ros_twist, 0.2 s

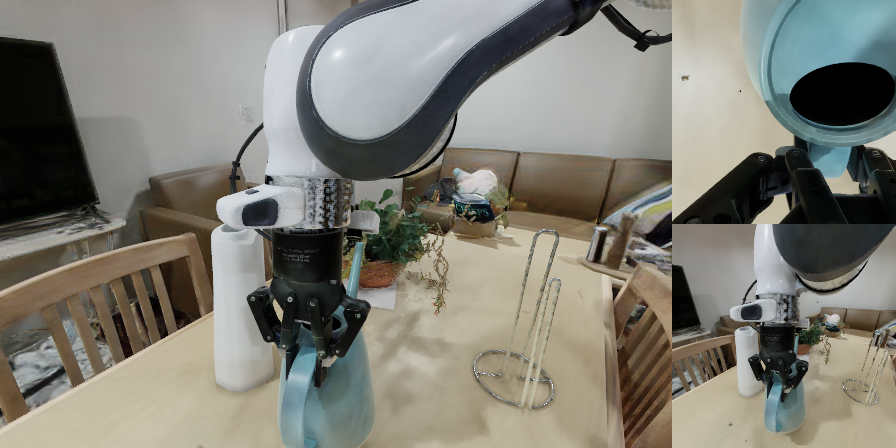R 603 350 173, -13 14 -98, -82 -58 2, 26. Camera 353 495 458, 75 -56 -35, -60 -80 0

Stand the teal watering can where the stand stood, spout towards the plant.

twist: {linear: {x: 0.000, y: 0.000, z: -0.040}, angular: {x: 0.00, y: 0.00, z: 0.00}}
gripper: {position: 0.000}
